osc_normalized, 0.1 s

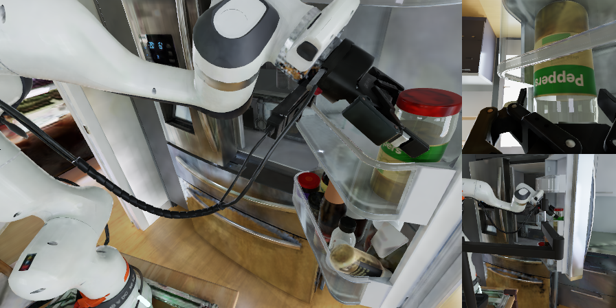R 183 -607 682, -18 -81 -55, 98 -21 0, 89. Camera -146 -475 862, 75 35 -57, 35 -93 -11

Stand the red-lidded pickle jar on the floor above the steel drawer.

[0.001, 0.003, 0.000, 0.000, 0.000, 0.000, -1.00]
